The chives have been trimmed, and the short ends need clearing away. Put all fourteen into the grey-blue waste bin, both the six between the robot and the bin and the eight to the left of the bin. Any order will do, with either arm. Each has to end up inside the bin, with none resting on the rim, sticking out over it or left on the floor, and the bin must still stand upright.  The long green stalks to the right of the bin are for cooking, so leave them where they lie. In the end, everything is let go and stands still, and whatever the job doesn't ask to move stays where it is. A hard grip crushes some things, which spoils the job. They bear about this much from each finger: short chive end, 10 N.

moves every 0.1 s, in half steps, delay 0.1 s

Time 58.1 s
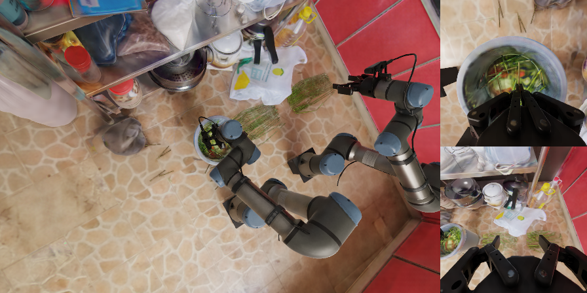C575 R685709344475586545588501547087 L564788287500600500463500593003

L500502500
hold
hold
L502500499500500500514
L502500499500500500511
L488488491500500500511
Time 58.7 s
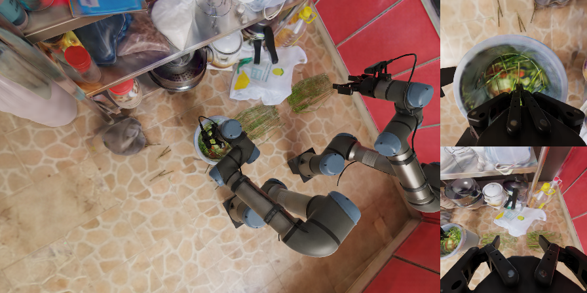C575 R685709344475586545588501547087 L564788287500600500463500593015

L477476483
L442450459500498500500
L419436442500496500500
L391440423500492500500
L385456419500490500500
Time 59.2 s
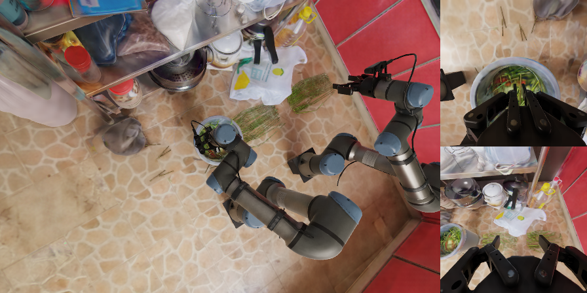C575 R685709344475586545588501547087 L551779277500600500461500592014

L382496416500488500500
L385524419500488500500
L397570427500490500500
L405592433500490500500
L418614440500490500500
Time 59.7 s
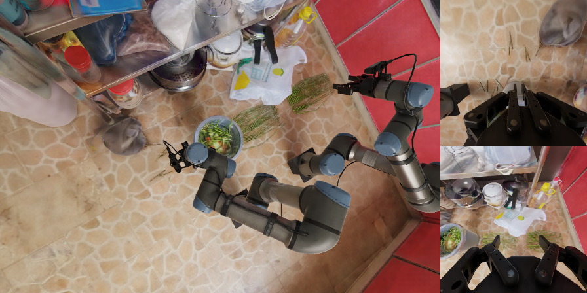C575 R685709344475586545588501547087 L526786260500600500453500588014

L422618444500490500500
L428624448499490498500
L428626448499492498500
L430626449500492500500
L430626449500492500500
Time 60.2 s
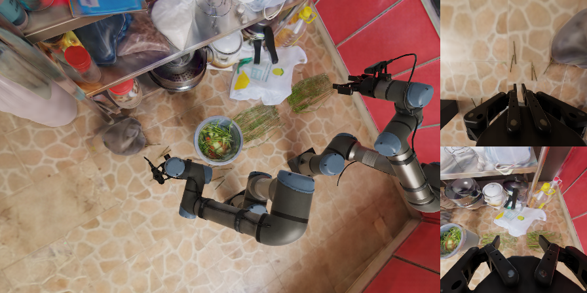C575 R685709344475586545588501547087 L509814248500600500447500585014

L430626449500492500500
L428626450499492498500
L435610456
L441598460
L460566472
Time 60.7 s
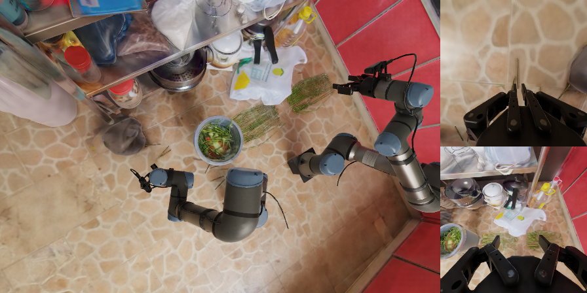C575 R685709344475586545588501547087 L495838238501600500442500582014

L472546481
L488518491
L494510496
hold
hold
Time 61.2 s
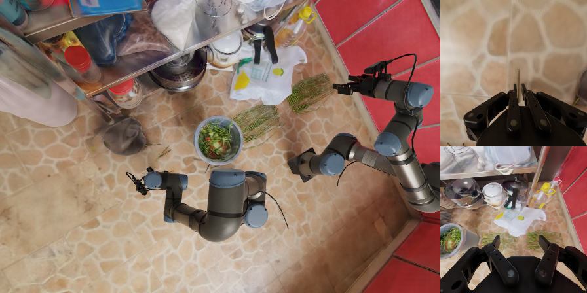C575 R685709344475586545588501547087 L491845235501600500442500582014

L500512500
L502526499
L502530499
L500526500
L500516500
L500512500
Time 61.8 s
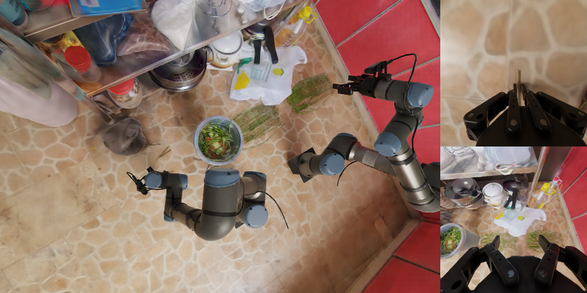C575 R685709344475586545588501547087 L491850235501600500442500582014

L499506498
L499504498
hold
hold
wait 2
L500500500500500500489
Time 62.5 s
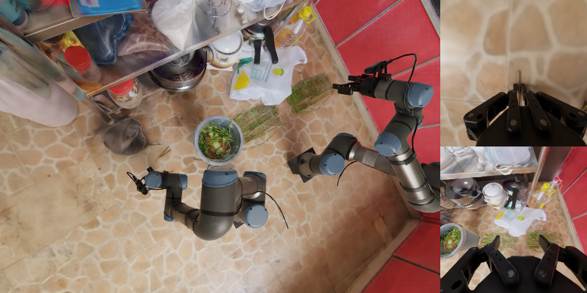C575 R685709344475586545588501547087 L491851235501600500443500582014

L500500500500500500489
L500500500500500500489
hold
L500496500
L500494500
L503482501
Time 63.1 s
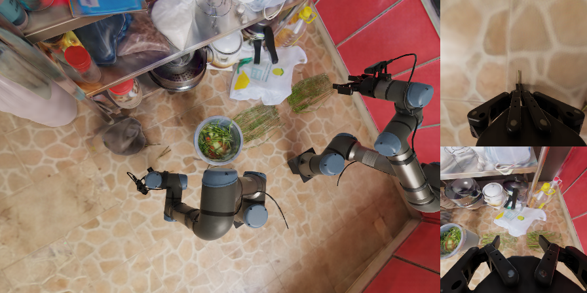C575 R685709344475586545588501547087 L491851235501600500443500582003

L504474500
L524456506
L541446513
L550446516
L543456514
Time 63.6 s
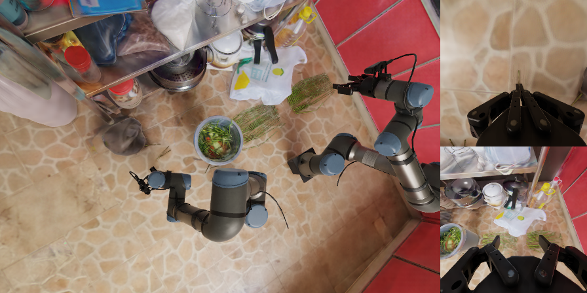C575 R685709344475586545588501547087 L497842236501600500443500582003

L526476507
L510488505
hold
hold
L505480507
L510462511
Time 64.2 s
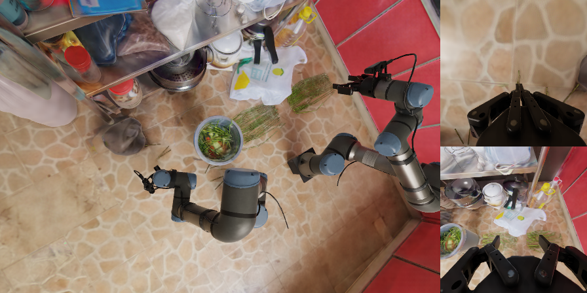C575 R685709344475586545588501547087 L500839237501600500443500582003

L519416523
L526386529
L530356536
L530352536
L535352538
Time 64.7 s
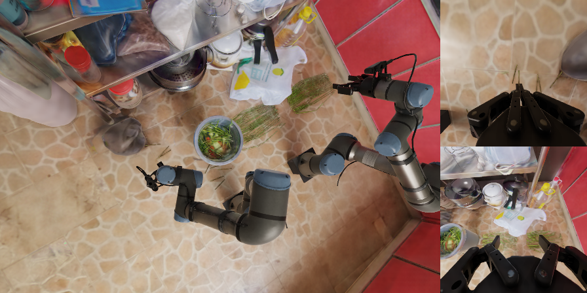C575 R685709344475586545588501547087 L506814243501600500443501582003

L539354541
L550360548
L557364551
L573376560
L584386565
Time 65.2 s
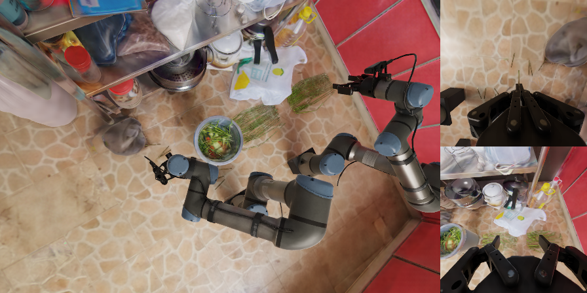C575 R685709344475586545588501547087 L518784254501600500443501582003

L600414576
L609432581
L620468590
L621490592
L616530594
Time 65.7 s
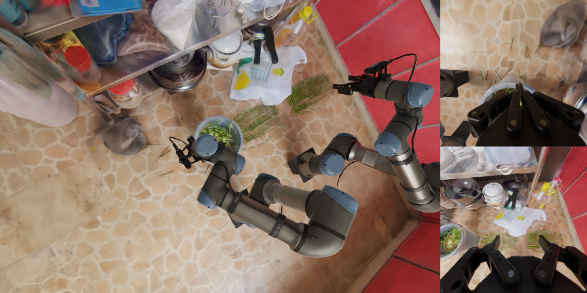C575 R685709344475586545588501547087 L540771270501600500443500582003

L605552594
L573576584
L547582575
L518568549
L507548531
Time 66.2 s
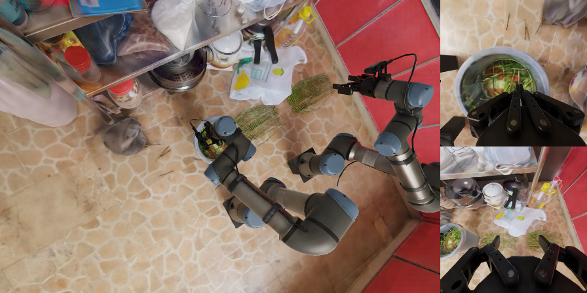C575 R685709344475586545588501547087 L558786291501600500443500582003

L500520511
L500510506
hold
hold
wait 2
L500500500500500500514
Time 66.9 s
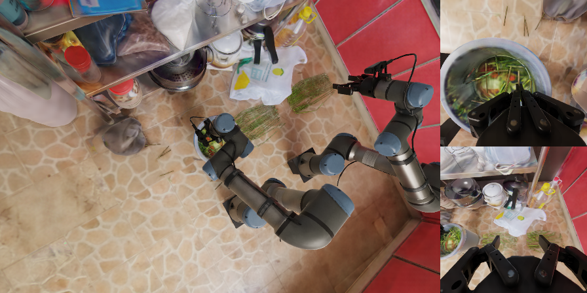C575 R685709344475586545588501547087 L558788292501600500443500582003

L500500500500500500511
L500500500500500500511
hold
hold
hold
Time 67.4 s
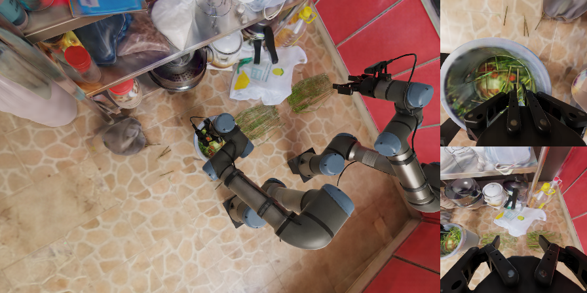C575 R685709344475586545588501547087 L558788292501600500443500582014

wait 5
L493486488
L485472476
L456444444
L433428422501504502500
L407438402501508502500
L397462399500514500500
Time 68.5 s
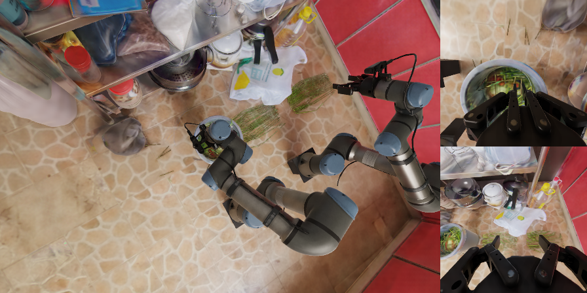C575 R685709344475586545588501547087 L550779282501600500444500583014

L395514405500514500500
L402548413500516500500
L417596426500514500500
L426614431500514500500
L437634440500512500500
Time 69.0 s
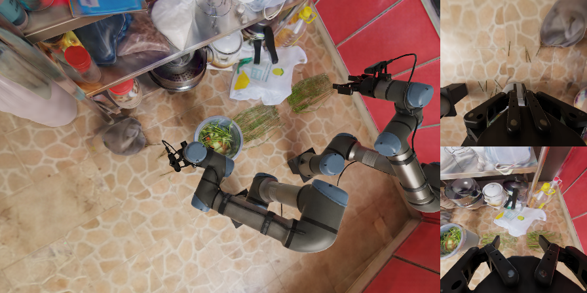C575 R685709344475586545588501547087 L528787262500600500453500588014

L443636442500510500500
L448640447500510500500
L448640447500510500500
L451642448500512500500
L451642448499510498500
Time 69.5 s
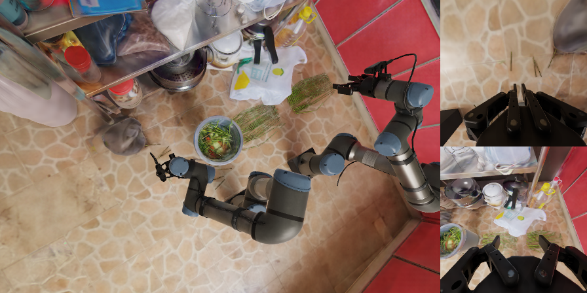C575 R685709344475586545588501547087 L515818249500600500461500592014

L457630454500508500500
L461616459
L473580472
L482556481
L491522493
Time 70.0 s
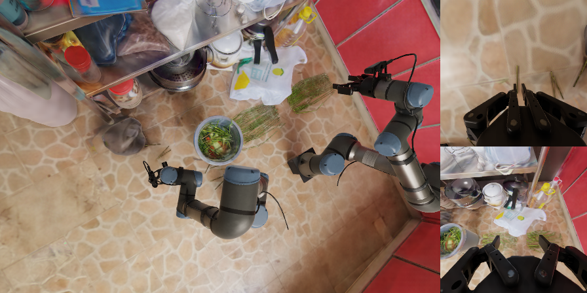C575 R685709344475586545588501547087 L507844240500600500465500594014

L494510496
hold
hold
L498512501
L498524501
L500530500
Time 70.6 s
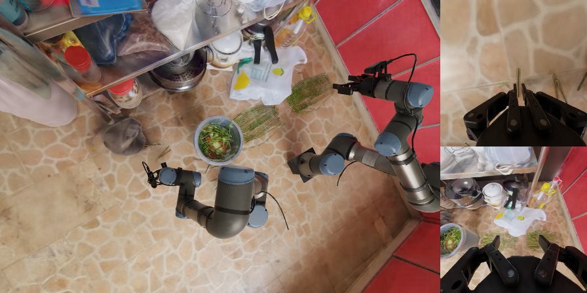C575 R685709344475586545588501547087 L506847240500600500465500594014

L500524500
L500516500
L500512500
L500508500
L500504500
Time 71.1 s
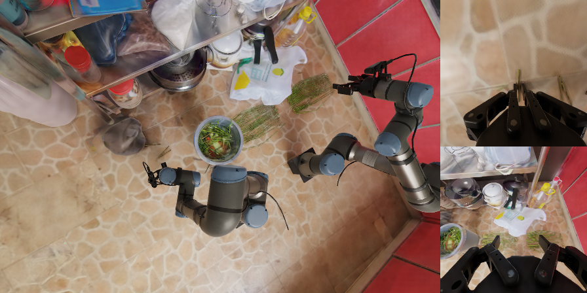C575 R685709344475586545588501547087 L506851240500600500465500594014

hold
hold
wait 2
L500500500500500500489
L500500500500500500489
L500500500500500500489
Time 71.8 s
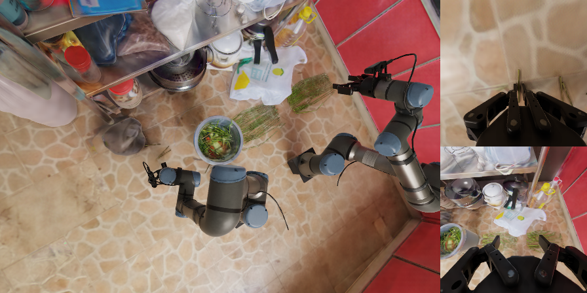C575 R685709344475586545588501547087 L506851240500600500465500594009

hold
L500496500
L500494500
L501482502
L503474503
L519458517
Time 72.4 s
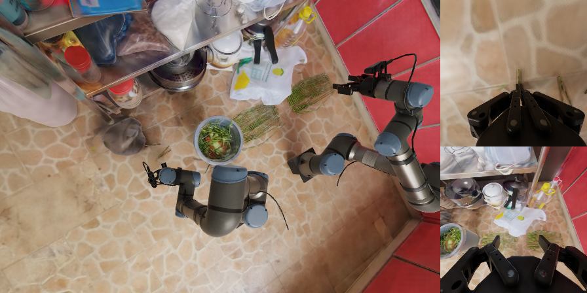C575 R685709344475586545588501547087 L506849240500600500465500594003

L534448528
L540448534
L536458529
L521478518
L509490507
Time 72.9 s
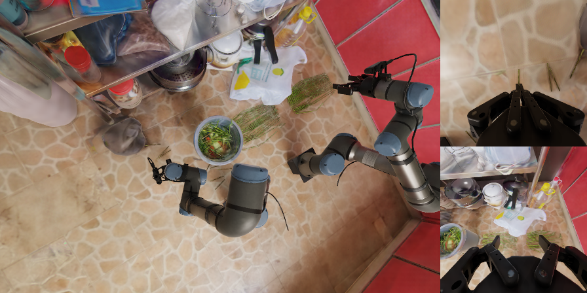C575 R685709344475586545588501547087 L513839246500600500465500594003

hold
hold
L503480503
L508460505
L514410510
L521376511
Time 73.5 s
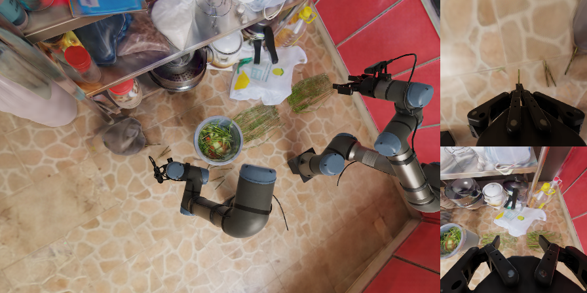C575 R685709344475586545588501547087 L514835246500600500465500594003

L522346513
L523344515
L526344518
L532346522
L548352531
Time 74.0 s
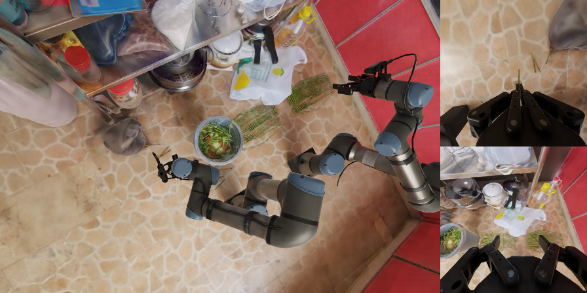C575 R685709344475586545588501547087 L521798250500600500465500594003

L559358538
L580378556
L591394567
L609434583
L616462589
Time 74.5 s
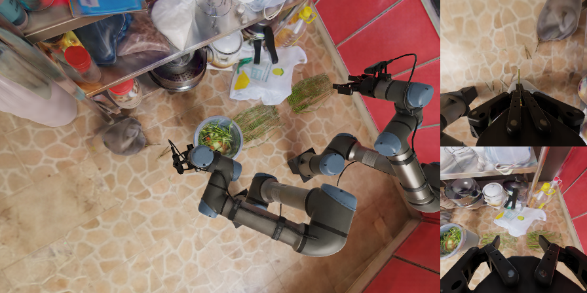C575 R685709344475586545588501547087 L536774261500600500465500594003

L615514598
L607542599
L575576588
L552588572
L521576546
